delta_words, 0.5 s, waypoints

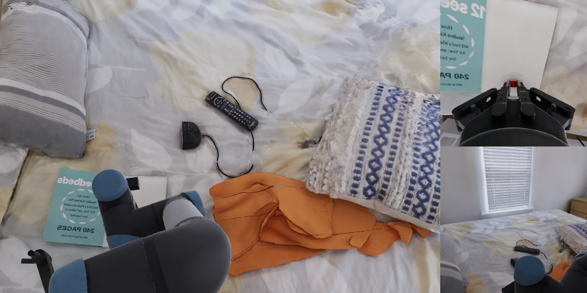R -248 1134 398, 0 100 0, 99 0 15, 15. Camera 1208, 0 86 51, 100 0 0

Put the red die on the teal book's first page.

R down 11 tipaway 0 open 19
